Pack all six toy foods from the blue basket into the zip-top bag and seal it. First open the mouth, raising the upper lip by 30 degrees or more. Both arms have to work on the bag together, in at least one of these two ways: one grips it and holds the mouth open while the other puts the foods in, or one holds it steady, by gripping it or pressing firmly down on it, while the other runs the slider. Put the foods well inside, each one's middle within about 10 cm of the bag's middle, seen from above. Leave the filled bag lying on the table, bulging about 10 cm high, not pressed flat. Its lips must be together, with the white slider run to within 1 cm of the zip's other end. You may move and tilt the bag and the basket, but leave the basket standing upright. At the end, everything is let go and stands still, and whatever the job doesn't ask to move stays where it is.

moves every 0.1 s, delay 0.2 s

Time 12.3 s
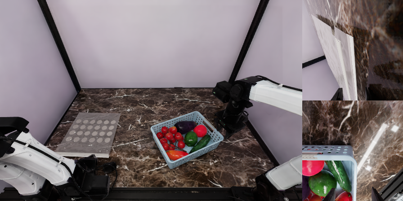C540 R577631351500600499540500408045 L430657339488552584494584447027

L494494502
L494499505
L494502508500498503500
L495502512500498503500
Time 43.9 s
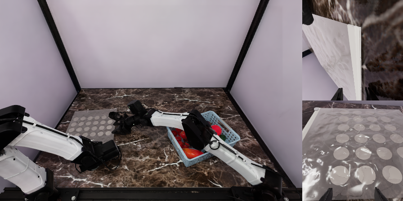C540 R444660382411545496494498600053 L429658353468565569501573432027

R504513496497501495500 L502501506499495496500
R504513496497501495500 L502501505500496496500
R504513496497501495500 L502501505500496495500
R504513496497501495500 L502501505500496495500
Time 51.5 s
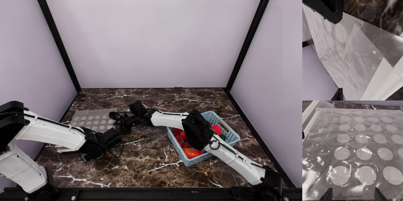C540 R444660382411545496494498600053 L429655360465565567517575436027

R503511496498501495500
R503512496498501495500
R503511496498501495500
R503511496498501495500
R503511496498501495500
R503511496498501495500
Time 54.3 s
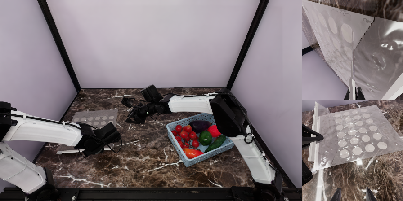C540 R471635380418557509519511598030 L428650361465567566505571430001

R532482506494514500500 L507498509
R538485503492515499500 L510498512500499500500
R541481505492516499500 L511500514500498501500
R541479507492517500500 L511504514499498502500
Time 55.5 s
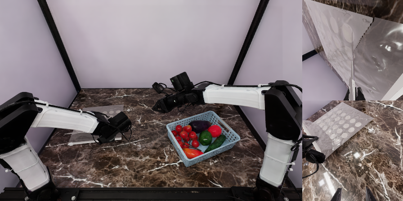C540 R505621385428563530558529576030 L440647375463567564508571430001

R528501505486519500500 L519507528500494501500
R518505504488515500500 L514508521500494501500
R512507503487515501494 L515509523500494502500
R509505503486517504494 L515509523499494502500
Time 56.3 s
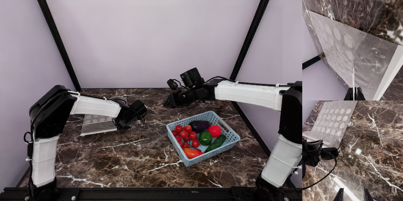C540 R516619387437568537576547545025 L455647392459567562514571431001

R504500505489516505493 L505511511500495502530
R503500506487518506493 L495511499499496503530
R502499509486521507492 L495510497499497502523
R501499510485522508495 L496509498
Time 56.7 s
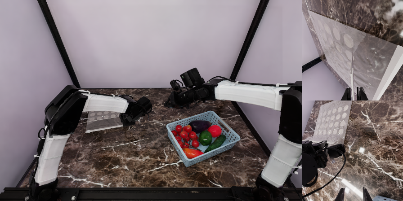C540 R517620388439569537579554530019 L458648396458567561515571431029

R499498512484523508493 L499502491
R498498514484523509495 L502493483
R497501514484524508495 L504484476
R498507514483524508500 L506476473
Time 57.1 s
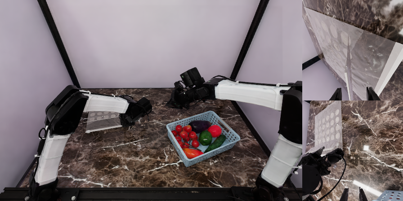C540 R518618389441570540577564502010 L456649394455568558516570431030

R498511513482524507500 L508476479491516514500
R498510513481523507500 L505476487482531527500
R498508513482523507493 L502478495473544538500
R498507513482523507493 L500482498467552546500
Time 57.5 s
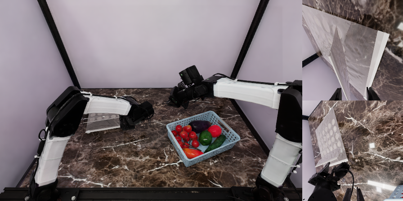C540 R518619391444572540569568475004 L458647388454568557497563422030

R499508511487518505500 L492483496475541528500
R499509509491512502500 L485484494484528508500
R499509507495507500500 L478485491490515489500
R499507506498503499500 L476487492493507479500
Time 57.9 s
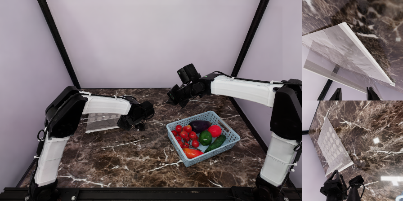C540 R518619393446574540560568458000 L456646387455569556456538418030

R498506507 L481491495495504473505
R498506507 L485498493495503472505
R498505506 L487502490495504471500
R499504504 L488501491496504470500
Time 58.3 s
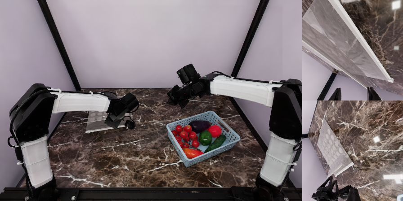C540 R518620393446574540559567455000 L445642385470580552464541416034

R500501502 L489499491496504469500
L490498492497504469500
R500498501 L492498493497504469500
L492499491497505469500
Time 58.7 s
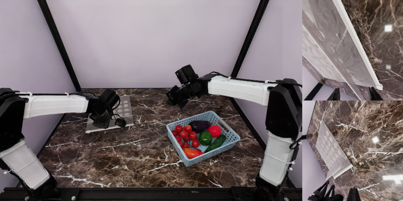C540 R518622394448575540560566454000 L434642382492588546482544412034

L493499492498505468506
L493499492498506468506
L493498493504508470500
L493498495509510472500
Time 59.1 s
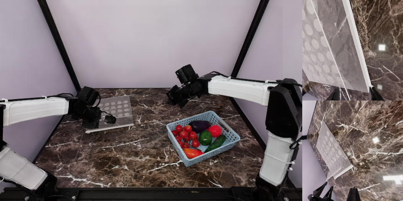C540 R518621394447575540559566454000 L426643380510590542497543410040

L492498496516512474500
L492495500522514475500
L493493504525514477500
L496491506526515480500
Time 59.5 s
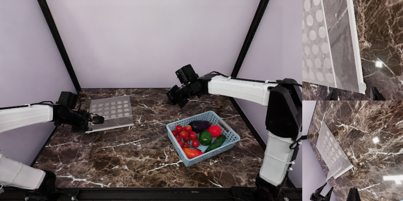C540 R518621394447575540559566454000 L416647377531582548510548413040

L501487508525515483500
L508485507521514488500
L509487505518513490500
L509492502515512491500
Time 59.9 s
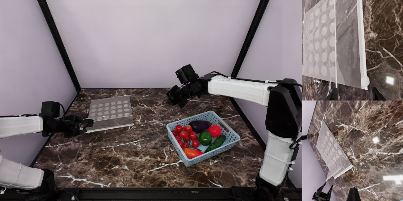C540 R518621394447575540559566454000 L411646378542569559515559420040

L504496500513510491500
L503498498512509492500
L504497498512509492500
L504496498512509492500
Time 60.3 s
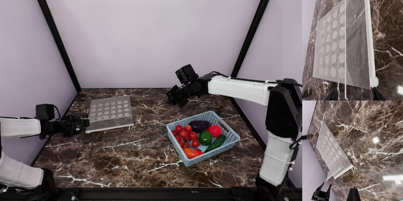C540 R518621394447575540559566454000 L409646379548561563516564425040

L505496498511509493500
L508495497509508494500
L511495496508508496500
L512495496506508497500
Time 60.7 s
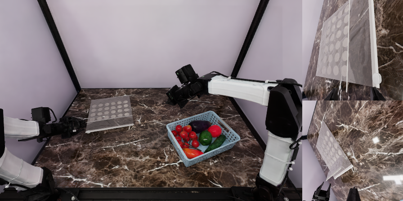C540 R518621394447575540559566454000 L407646380551555566518568429040

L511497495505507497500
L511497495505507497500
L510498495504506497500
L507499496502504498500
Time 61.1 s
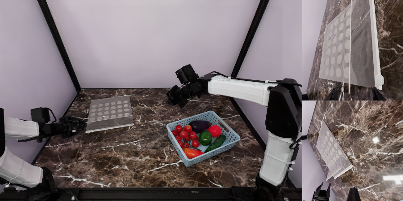C540 R518621394447575540559566454000 L408645380554552566517570430040

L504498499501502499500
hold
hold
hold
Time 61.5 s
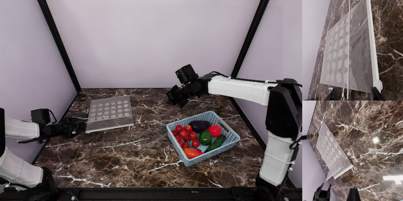C540 R518621394447575540559566454000 L410645379557550565516571432040

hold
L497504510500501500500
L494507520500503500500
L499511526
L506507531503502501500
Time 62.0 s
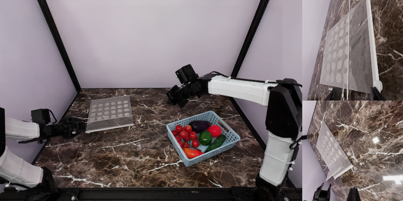C540 R518621394447575540559566454000 L410647379558551563516569430040

L507499523505501502460
L504495517504500502460
L496492514503497502478
L494497509499496501500
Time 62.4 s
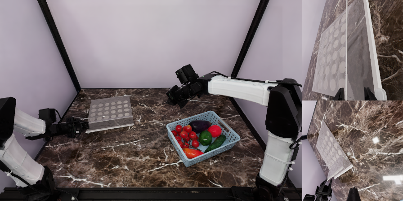C540 R518621394447575540559566454000 L412649386562548562512572432002

L495503504496496501500
L495503504496496501500
L495503504497496501500
L495503503497496501500
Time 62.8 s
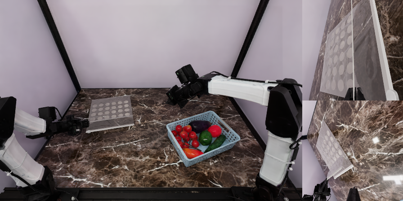C540 R518621394447575540559566454000 L412648386562548563512573433001

L496504502498497501500
L512502500498494501500
L527501499498490501500
L532501497499489501500
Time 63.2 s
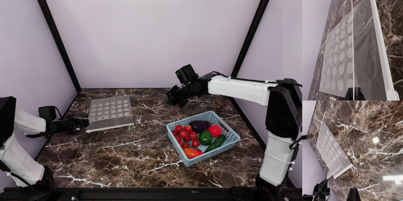C540 R518621394447575540559566454000 L412648387560548563514572432001

L536500494499487500500
L534500495499485500500
L530499497500486500500
L531499497500485500500
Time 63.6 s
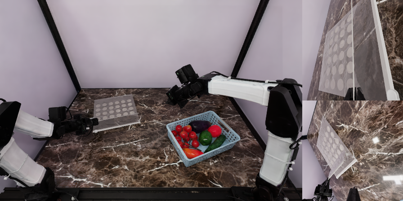C540 R518621394447575540559566454000 L427648387553550568519571432001

L530499499500483500500
L527498498501485500500
L528499499501484500500
L528499501501483500500
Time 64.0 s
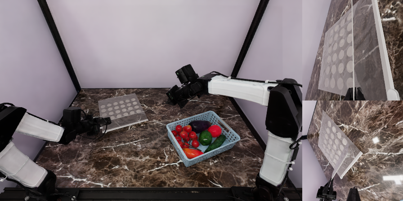C540 R518621394447575540559566454000 L439647386545552573526571434001

L526498503502485500500
L529498506502485500500
L529498507502484500500
L527498507502486500500
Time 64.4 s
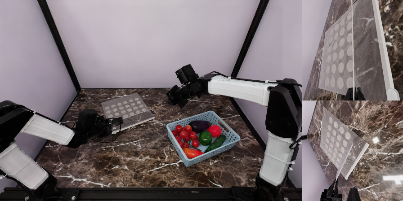C540 R518621394447575540559566454000 L449648385537552577532571437001

L531499506501486500500
L531499506501485500500
L529499506501486500500
R499507505500501500500 L532500505501486499500
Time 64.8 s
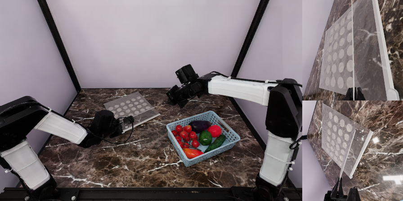C540 R518621394447575540559566454000 L460648387527552581539572442001

R498514510 L531500506501486499500
R498517512 L528500506501487500500
R497523514499502500500 L528501505501488500500
R497523514 L524501504500489499500
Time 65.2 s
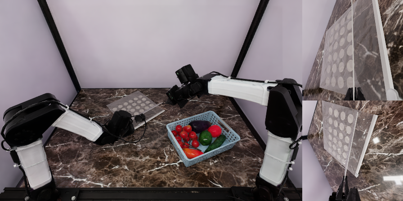C540 R518623396448575541559566454000 L473648388516551584545573448001

R496519513 L522501504500490499500
R496516512 L519501503500491499500
R497511509 L513502501500494499500
R496510510 L506501501500496499500
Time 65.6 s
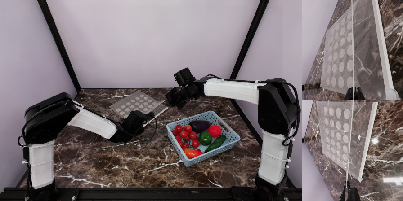C540 R517629399449576541559565453000 L481648390507551586550573453001

R496510510 L501501500
R496511510501501501500
R496511510
R496509510
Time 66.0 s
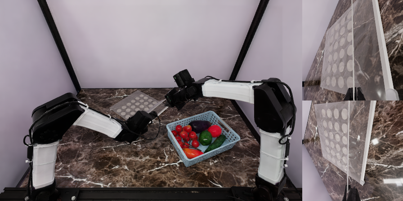C540 R517632401449576541559565452000 L482648390505551586552573454001

R496509510
R497509509
R497507507
R497503506
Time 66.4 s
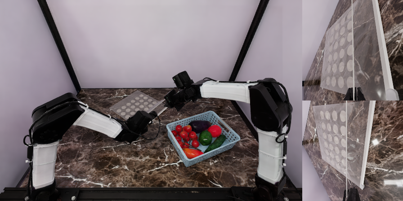C540 R517634402449576541559565452000 L482648390505551586552573454001

R497501505
R497501504
R497501504
R497502504
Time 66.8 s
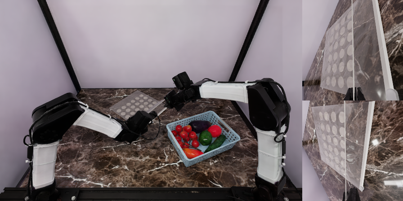C540 R517634403449575542558566452000 L482648390505550586552573454001

R497501504
R498501503
R499499501
hold
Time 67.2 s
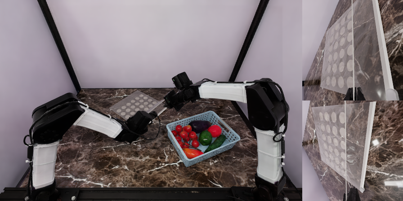C540 R516635404449575542558566452000 L482648390505550586552573455001

hold
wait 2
R491511503499501499500
R483524506
R480529508499502498500
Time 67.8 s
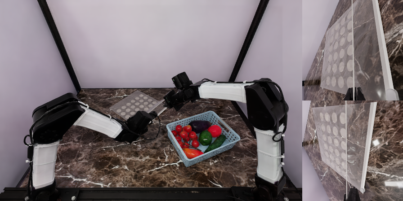C540 R516635404449575542558566452000 L482648390505550586552573455001

R478538507498503498500
R475538505497504498500
R476529507499504499500
R479527508500504499500
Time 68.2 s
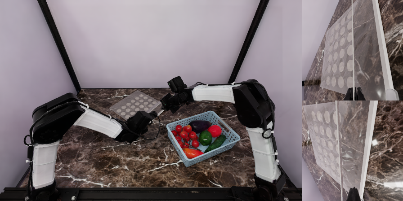C540 R511646407450577540559564451000 L482648390505550586552573455001

R484528507500504499500
R487530507501504499500
R489532506500504500500
R492534502500503500500
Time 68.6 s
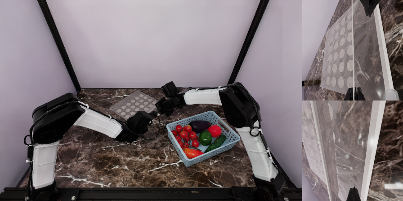C540 R505655410451577540559564451000 L482648390505550586552573455001

R494533501501503500500
R495521500501503500500
R498519496499503499500
R501519492497503497500 L500486500
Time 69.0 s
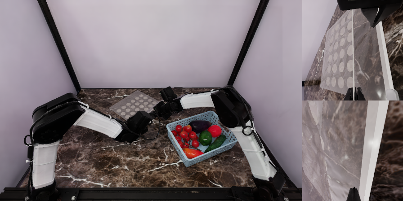C540 R503661413449575543557567452000 L482648390505550586551573455001

R503519490496503496500 L500473500
R503519490496503496500 L500460500
R503520489496503496500 L499448500
R504520489495502495500 L499441499
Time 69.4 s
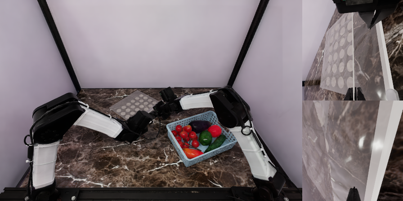C540 R502661414448574544556568453000 L483647390504551586551573454001

R505520489495501495500 L499442499
R505520489495500496500 L499448499
R505519489495500496500 L499461499
R505519489495499496500 L499465499
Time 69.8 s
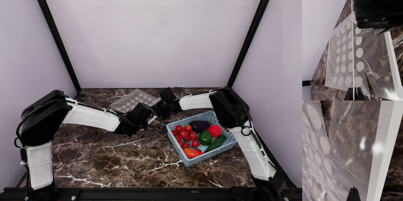C540 R502661414450573546556568452000 L483636390504552586551573454001

R506520488495499496500 L498467499
R506519488495499496500 L498466499
R506520488494499496500 L498465499
R506520488494499496500 L497466499
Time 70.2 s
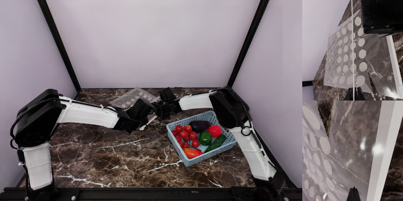C540 R502660414450573546555568452000 L483632390505552585550572453001

R506520488494499496500 L497466499
R506520488494499496500 L497466499
R506520488494499496500 L497467499
R506520488495499496500 L497470499
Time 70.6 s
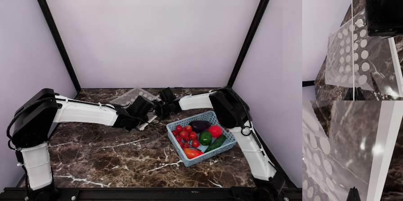C540 R502660414450573546555568452000 L483629390504553585550572453001

R506520488495499496500 L497473499503500499500
R506520488495498496500 L497475499503500499500
R506519488494498496500 L497476499503500499500
R506519488494499496500 L497476499503500499500
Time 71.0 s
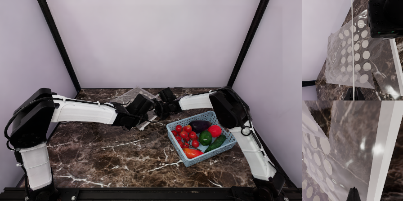C540 R502660414450573547555568452000 L483628390504553585550572453001

R506519488494499496500 L497476499503500498500
R506519488494499496500 L498477499503500499500
R506519488494498496500 L498483500
R508519489494499496500 L500489500
